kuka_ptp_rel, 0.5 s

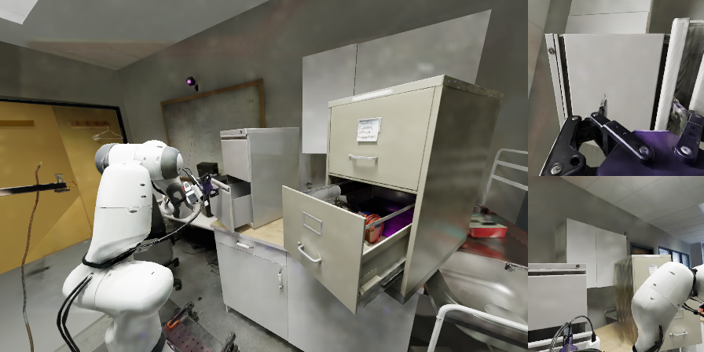R joints 22 18 25 -121 -125 87 48, 623 307 375, 89 -33 32, 29 -12 -95, 83. Camera -86 -495 639, 81 54 -24, 54 -84 -5

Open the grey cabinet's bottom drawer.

PTP_REL {A1 3.38, A2 -2.70, A3 3.06, A4 -3.88, A5 5.21, A6 -4.25, A7 -0.47}
GRIP(83.3)
